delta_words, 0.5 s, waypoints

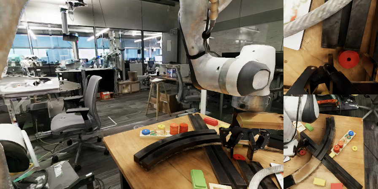R 316 322 447, 0 100 1, -99 0 15, 51. Camera 338, -1 23 97, 100 3 0

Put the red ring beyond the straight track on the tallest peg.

R away 1 tipaway 0 close 26
